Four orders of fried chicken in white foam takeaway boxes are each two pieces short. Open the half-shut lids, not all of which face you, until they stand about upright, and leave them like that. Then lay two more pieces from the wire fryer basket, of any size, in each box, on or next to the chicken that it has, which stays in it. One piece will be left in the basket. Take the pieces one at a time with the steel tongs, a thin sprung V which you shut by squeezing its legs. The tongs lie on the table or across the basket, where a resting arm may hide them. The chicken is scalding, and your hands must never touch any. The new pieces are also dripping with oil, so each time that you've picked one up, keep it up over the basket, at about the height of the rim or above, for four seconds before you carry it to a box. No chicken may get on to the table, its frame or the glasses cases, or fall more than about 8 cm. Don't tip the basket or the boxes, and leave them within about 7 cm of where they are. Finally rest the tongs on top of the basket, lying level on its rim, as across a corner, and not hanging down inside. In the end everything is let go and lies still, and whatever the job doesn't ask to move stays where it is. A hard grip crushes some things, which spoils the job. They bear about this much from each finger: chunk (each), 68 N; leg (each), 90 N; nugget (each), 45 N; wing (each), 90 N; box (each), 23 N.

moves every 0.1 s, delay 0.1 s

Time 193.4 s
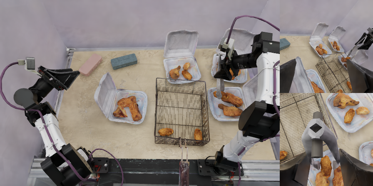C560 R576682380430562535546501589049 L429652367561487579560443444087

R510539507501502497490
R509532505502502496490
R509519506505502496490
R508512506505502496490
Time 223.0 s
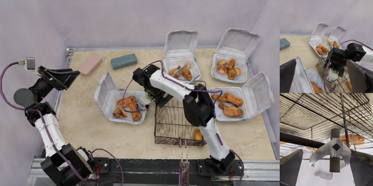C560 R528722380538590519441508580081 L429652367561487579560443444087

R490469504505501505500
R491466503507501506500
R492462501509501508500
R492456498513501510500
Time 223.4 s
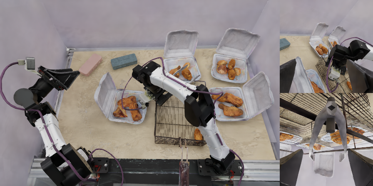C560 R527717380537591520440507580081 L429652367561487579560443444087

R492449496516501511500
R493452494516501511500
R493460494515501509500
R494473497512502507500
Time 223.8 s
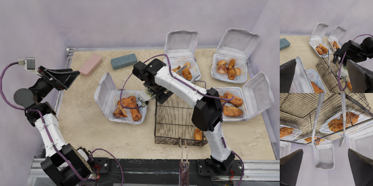C560 R527704377530591529439494579081 L429652367561487579560443444087

R494481500510503506500
R493488503508503505500
R494491505507503504500
R494492506507502504500
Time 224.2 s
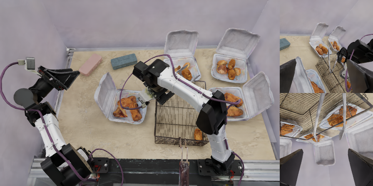C560 R527700375528590533440490579081 L429652367561487579560443444087

R494492506507502504500
R494493506506502504500
R493492506507502504500
R493493506506501504500
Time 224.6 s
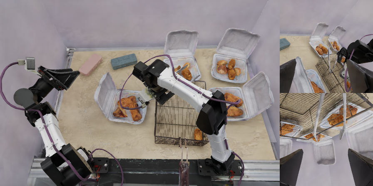C560 R527699375528590534440489580081 L429652367561487579560443444087

R494493505505501504500
R496495504503501503500
R498497503
R499499502
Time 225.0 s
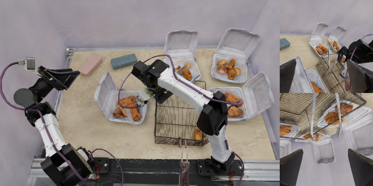C560 R525698376526589537441484579081 L429652367561487579560443444087

R499499501
hold
hold
hold
hold
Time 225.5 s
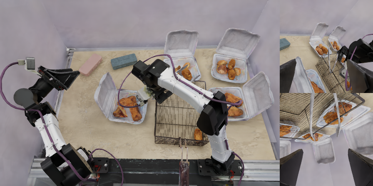C560 R525698376525589538442483580081 L429652367561487579560443444087

hold
hold
hold
hold
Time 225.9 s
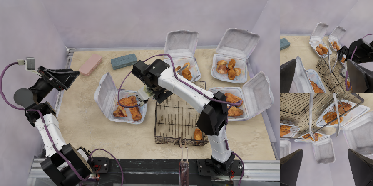C560 R525697376525589538442483580081 L429652367561487579560443444087

hold
hold
hold
hold
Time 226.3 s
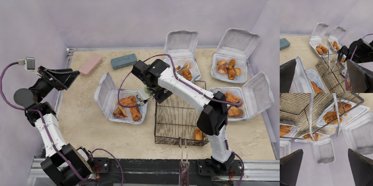C560 R525697376525589538442483580081 L429652367561487579560443444087

done
